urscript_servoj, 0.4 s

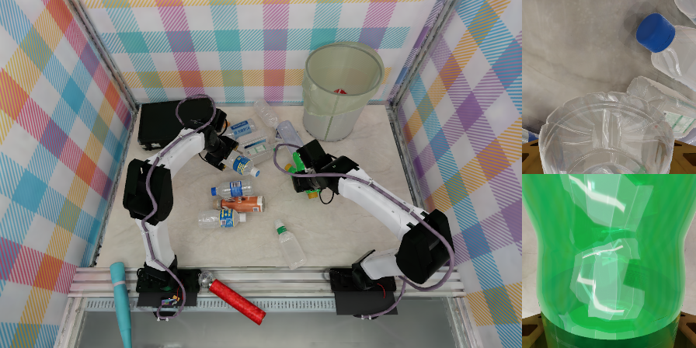R joints 35 80 63 -48 10 17, 287 -143 149, 44 10 -90, 25 -97 2, 58. L joints -20 111 88 -47 9 -76, 412 128 98, 25 -26 -93, 77 -53 35, 59. Camera -159 -1 970, 50 1 -87, 0 -100 -2
servoj([0.6048, 1.3949, 1.0956, -0.8332, 0.1685, 0.3004]) # right
rq_move(97) # right
servoj([-0.3488, 1.9459, 1.5442, -0.8250, 0.1589, -1.3331]) # left
rq_move(93) # left

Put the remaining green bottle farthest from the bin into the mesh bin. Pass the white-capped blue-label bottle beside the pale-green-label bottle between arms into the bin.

servoj([0.5324, 1.3110, 1.1716, -0.7409, 0.1453, 0.2514]) # right
rq_move(159) # right
servoj([-0.3421, 1.8173, 1.4191, -0.6045, 0.2436, -1.2377]) # left
rq_move(158) # left
